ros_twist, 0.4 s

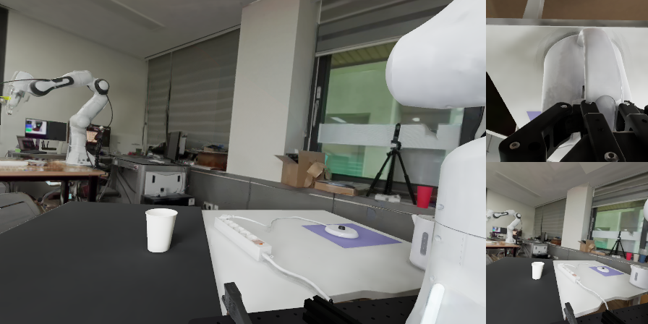R 312 -499 125, 53 5 -85, -10 99 0, 18. Camera -168 338 311, 96 -27 -4, -27 -96 10

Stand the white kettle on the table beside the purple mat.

twist: {linear: {x: 0.001, y: -0.004, z: 0.001}, angular: {x: 0.00, y: -0.01, z: 0.00}}
gripper: {position: 0.058}
